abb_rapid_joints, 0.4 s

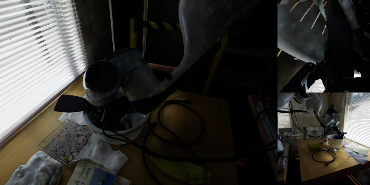R joints 21 48 -13 -90 -50 143 79, 756 49 151, 38 -52 -77, 48 82 -32, 45. Camera 475 484 608, 20 -75 -63, -96 -27 1
MoveAbsJ [21.4,48.3,-13.0,-89.6,-50.5,142.9,78.8], vmax, fine, tool0;
g_MoveTo 44.8;

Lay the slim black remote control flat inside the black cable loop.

MoveAbsJ [24.4,45.0,-16.7,-93.7,-53.2,146.2,83.5], vmax, fine, tool0;
g_MoveTo 4.7;
